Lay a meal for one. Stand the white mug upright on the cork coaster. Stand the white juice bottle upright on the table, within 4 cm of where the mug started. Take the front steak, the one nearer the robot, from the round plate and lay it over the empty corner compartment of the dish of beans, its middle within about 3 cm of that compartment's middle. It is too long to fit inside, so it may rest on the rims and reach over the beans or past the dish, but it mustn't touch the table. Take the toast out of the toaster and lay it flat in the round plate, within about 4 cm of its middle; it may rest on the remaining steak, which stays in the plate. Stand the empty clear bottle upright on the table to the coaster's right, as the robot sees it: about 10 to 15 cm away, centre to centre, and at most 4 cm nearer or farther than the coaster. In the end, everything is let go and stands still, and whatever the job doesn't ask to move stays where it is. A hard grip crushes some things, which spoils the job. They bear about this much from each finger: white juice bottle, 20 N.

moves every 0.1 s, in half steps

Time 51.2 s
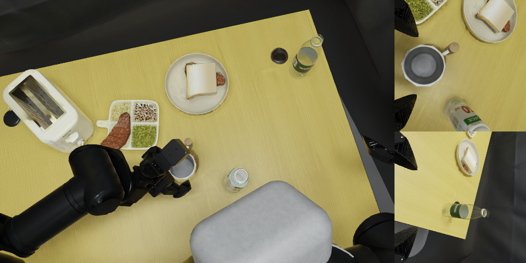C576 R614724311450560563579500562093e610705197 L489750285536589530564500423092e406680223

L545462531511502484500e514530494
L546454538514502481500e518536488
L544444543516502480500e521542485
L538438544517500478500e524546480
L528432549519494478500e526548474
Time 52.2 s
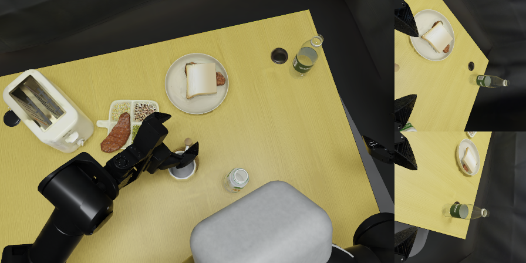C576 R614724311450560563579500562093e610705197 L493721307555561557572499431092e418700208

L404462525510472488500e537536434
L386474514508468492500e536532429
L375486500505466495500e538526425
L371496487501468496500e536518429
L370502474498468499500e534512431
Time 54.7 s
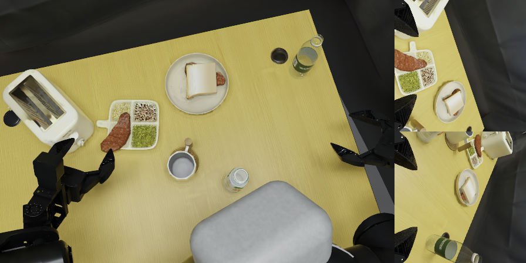C576 R588733308429554545554500584093e611705196 L437719297522559578596500473092e434707177

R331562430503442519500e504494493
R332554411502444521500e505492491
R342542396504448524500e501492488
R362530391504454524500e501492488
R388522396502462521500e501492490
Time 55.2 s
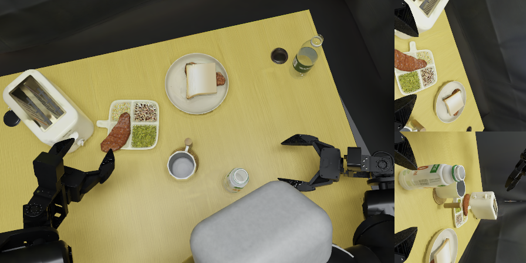C576 R550743285408537511512500599093e611703194 L437719297522559578596500473092e434707177

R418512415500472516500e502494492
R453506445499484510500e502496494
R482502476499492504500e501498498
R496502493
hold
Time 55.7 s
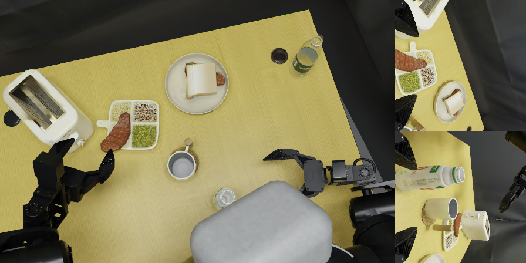C576 R542744276405531501501501600093e611703193 L437719297522559578596500473092e434707177

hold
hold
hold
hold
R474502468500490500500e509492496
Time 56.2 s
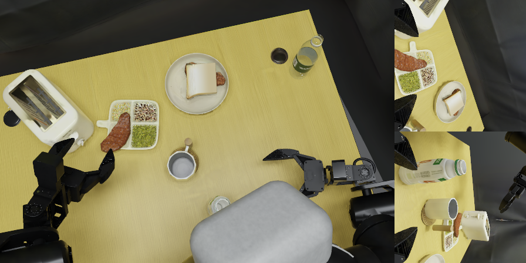C576 R541744275405531499500501600093e612702193 L437719297522559578596500473092e434707177

R426502400500470500500e529476492
R414496378499466502500e534472489
R451494424499480502500e519482493
R488496478
hold
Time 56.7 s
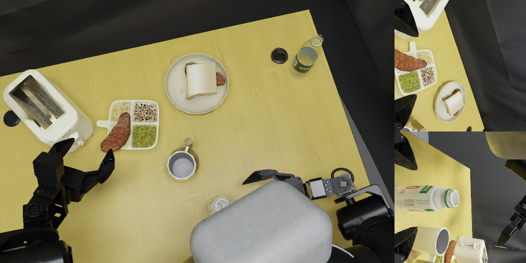C576 R529744259406531484483500599093e616699192 L437719297522559578596500473092e434707177

hold
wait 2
R488504499
R478508496
R470508496
R470508496e511502513
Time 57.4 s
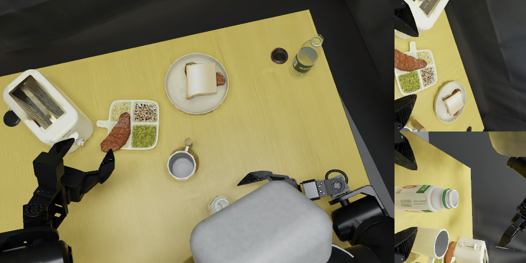C576 R525745258406532484484500599093e615700192 L437719297522559578596500473092e434707177

R470508496e517500515
R471508492
R478506496
R480504497
R476508497e504504509
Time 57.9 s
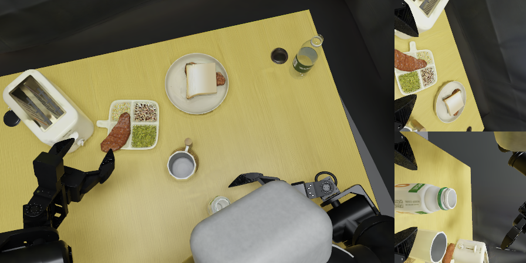C576 R519747257406531484484500599093e616700194 L437719297522559578596500473092e434707177

R472508496e505504512
R476508495
R478506496
R480504497
R482504497
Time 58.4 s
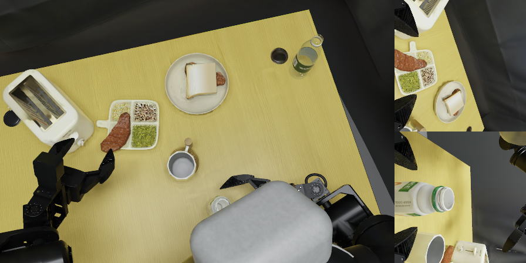C576 R514749256406531484483500599093e616702196 L437719297522559578596500473092e434707177

R484504500e506504510
R485504500e509502513
R492502498500500500495
R496502499500500500495
R500502500500500500490
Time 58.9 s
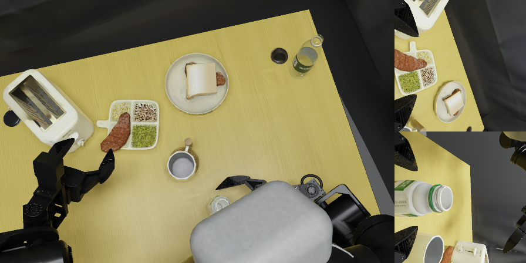C576 R512749256406531484484500599089e616702197 L437719297522559578596500473092e434707177

R500500500500500500490
R500500500500500500490
R500500500500500500490
R500500500500500500490
R500500500500500500490
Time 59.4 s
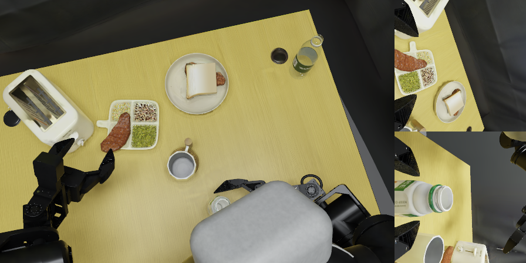C576 R512749256406531484484500599074e616702197 L437719297522559578596500473092e434707177

R500500500500500500490
R500500500500500500490
R500500500500500500490
R500500500500500500490
R500500500500500500490
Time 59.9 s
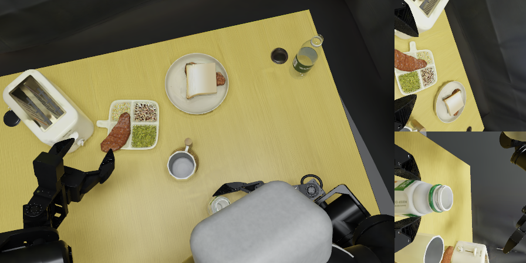C576 R512749256406531484484500599060e616702197 L437719297522559578596500473092e434707177

R500500500500500500490
R500500500500500500490
R500500500500500500495
R500500500500500500495
R500488500500500500495
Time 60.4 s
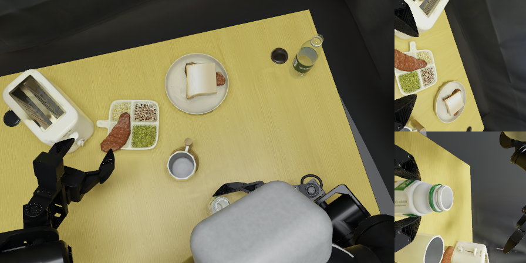C576 R512749256406532484484500599059e617702197 L437719297522559578596500473092e434707177

R500476500500500500505
R500468500
R501468498
R501478498
R501490498
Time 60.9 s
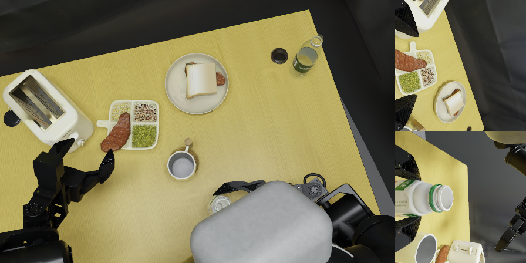C576 R512743256406532485484500599059e617701196 L437719297522559578596500473092e434707177

hold
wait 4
R482502503e492510506
R442508507497498503500e469532522
R387508510495496505500e440556543
R348504507497492503500e420566563
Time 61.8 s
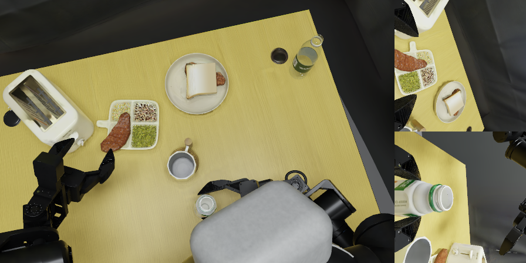C576 R497746257407531482482504598059e610707201 L437719297522559578596500473092e434707177

R338490498503488503500e415562572
R359484492506488502500e425548568
R405486490506490500500e449528548
R457492496504494501500e477512523
R489498501
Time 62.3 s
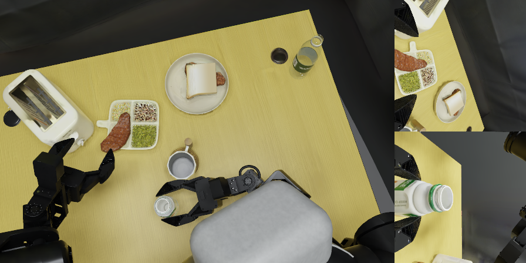C576 R474744255408531476475501597059e597716213 L437719297522559578596500473092e434707177

hold
hold
hold
R498510501
R498522501
R499530502e520500526
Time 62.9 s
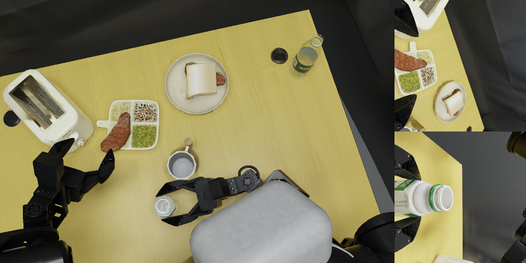C576 R474747255408531476475501597059e597716213 L437719297522559578596500473092e434707177

R499528502e524500532
R502518499501498498522
R499506498500500500522
R500502500500500500518
R501502498501500498508
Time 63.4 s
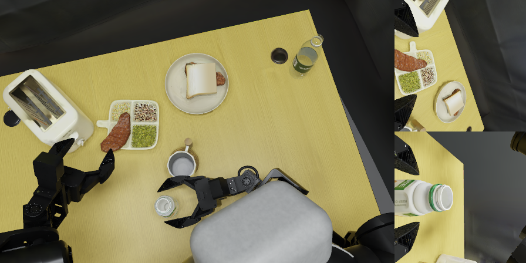C576 R474749256408531476475501597080e600716217 L437719297522559578596500473092e434707177

hold
hold
hold
hold
R510500503500500500512
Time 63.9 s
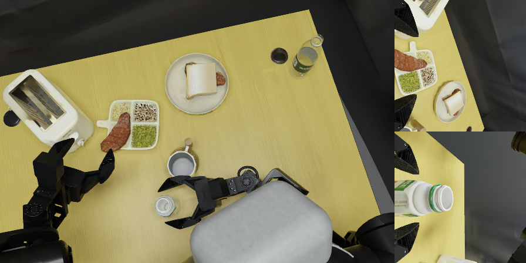C576 R474750256408531476475501597082e601716217 L437719297522559578596500473092e434707177

R517500505500500500512
R521498506500500500510
R519496505500500500505e527494514
R517496505e528494518
R515498506
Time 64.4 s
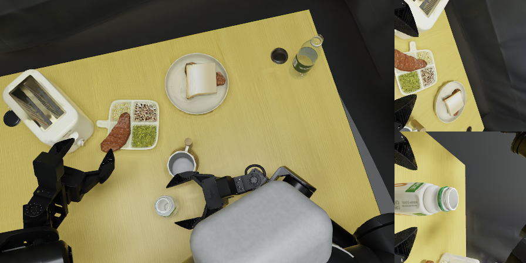C576 R479749257408531476475501597093e605715219 L437719297522559578596500473092e434707177

R511496505
R511496505
R512498503
R508498502
R513492504
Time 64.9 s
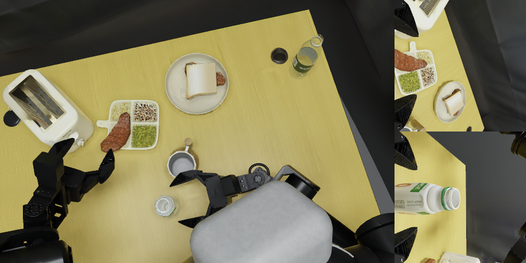C576 R481749257408531476475501597093e607714219 L437719297522559578596500473092e434707177

R521484506
R524484509
R515490506
R506496502
hold
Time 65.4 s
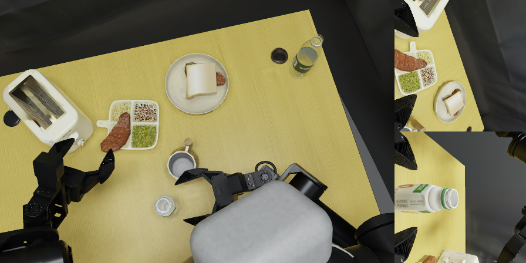C576 R484747258408531476475500597093e610713219 L437719297522559578596500473092e434707177

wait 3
R505502518500506500500e502498499
R517506565498522499500e506496500
R542516630496542499500e513494499
R578524688497562497500e519492499
R623528730497578495500e526488497
